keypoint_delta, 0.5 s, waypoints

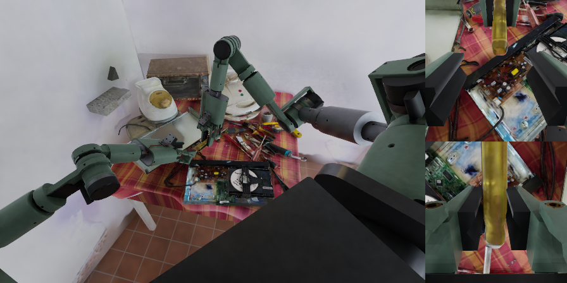R -22 578 523, -16 97 -18, -73 1 68, 17. L -92 544 451, 51 64 58, 75 1 -67, 48. Base. Head -32 48. Camera 804, 0 75 67, 100 0 0

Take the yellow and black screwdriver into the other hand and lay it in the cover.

R495500496488499510513499487 L503500502504501496498502503
